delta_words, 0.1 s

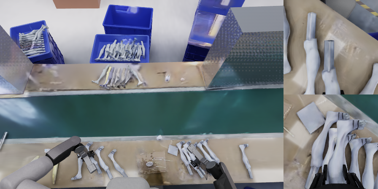R 364 1237 189, -12 93 34, 81 -11 58, 33. L -349 1269 201, 8 99 -11, -79 0 -61, 32. Camera 1309, 1 87 49, 100 -1 0

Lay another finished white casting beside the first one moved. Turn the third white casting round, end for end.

R right 12 up 30 away 1 cw 1 close 33 L right 2 up 33 near 2 ccw 6 close 32
